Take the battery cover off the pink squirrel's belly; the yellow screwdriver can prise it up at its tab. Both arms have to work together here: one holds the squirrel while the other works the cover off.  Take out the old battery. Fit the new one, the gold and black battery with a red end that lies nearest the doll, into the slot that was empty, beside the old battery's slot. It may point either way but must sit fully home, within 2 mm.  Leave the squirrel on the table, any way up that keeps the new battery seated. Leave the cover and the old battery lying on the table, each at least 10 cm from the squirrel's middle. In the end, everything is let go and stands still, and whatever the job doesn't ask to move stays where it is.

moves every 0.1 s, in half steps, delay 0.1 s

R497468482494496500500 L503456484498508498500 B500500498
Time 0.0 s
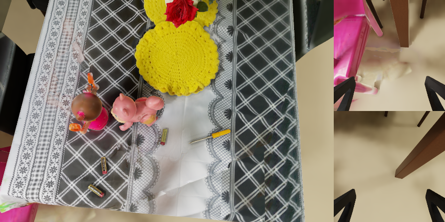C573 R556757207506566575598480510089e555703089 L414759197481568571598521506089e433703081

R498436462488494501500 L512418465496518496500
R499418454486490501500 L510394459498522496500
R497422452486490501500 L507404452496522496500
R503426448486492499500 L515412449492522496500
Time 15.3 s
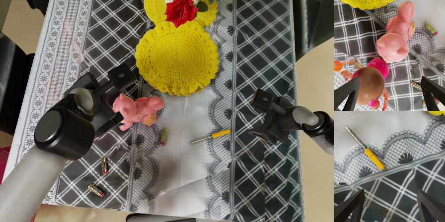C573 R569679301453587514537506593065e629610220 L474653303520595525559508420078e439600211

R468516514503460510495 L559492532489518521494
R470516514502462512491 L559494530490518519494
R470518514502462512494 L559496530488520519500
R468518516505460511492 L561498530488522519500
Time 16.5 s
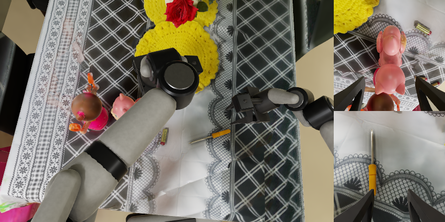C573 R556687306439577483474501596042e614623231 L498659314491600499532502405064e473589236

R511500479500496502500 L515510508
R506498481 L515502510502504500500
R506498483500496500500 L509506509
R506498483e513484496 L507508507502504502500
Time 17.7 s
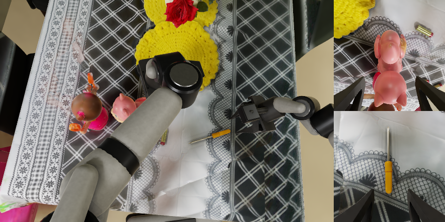C573 R559688300439577480470501595042e618621228 L500663314489599497529500404064e478589237

L504498502
hold
hold
hold
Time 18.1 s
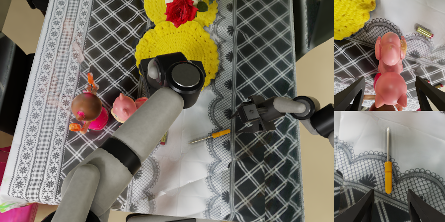C573 R559687300439577480470501595042e618620228 L500663315489599498528501404064e478589237

hold
L500528498
L502556498500502502500
L505566493
L503558494
L500544500
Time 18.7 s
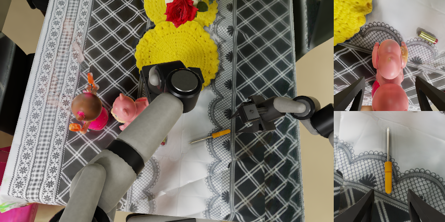C573 R559687300439577480470501595042e618620228 L501673314489599497528501404064e480594238

L498536500
L500532498
L500524500
L500516502
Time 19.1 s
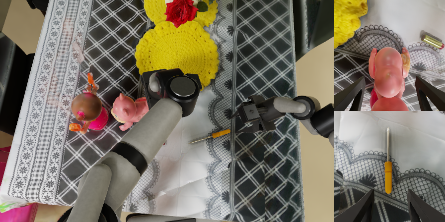C573 R559687300439577480470501595042e618620228 L501680314488599497527501404064e481598238

L500514500
L498514502
L498516502
L498512502
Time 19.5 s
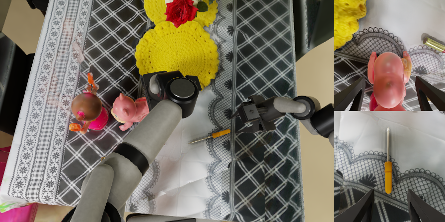C573 R559687300439577480470501595042e618620228 L501682314488599497527501404064e482599238

L500510500
L500508502
L498506502500500500460
L498502500500500502460
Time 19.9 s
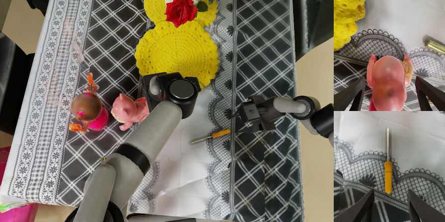C573 R559687300439577480470501595042e618620228 L501684314488599497527500404057e483600238

L498500500500500502460
L498498500500500500463
L498498502500500500463
L498500500500500502463
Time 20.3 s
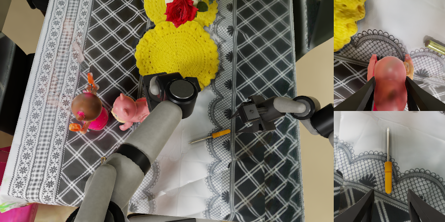C573 R559687300439577480470501595042e618620228 L501685314488599497527501404037e483601238

hold
hold
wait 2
L511462493500508500490
L524426487500518498490
